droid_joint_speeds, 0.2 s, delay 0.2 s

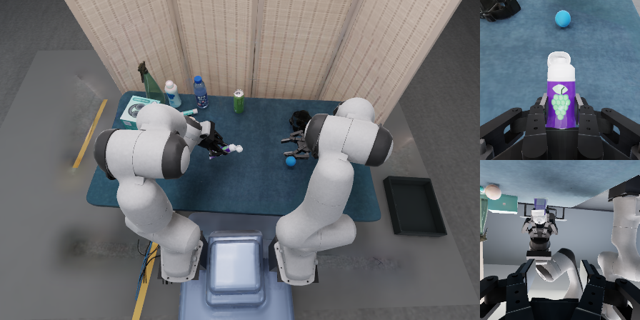R joints 4 21 -31 -132 61 72 -28, 389 -198 207, -14 98 -11, -99 -14 -5, 52. L joints -22 3 15 -147 -70 131 96, 419 77 127, 2 -71 -71, -100 -1 -1, 29. Camera -194 1 1189, 46 0 -89, 2 -100 1

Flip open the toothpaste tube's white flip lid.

[-0.03, 0.01, -0.02, 0.04, -0.04, -0.04, 0.01, 0.38, -0.03, 0.19, 0.00, 0.07, 0.35, 0.38, -0.27, 1.00]
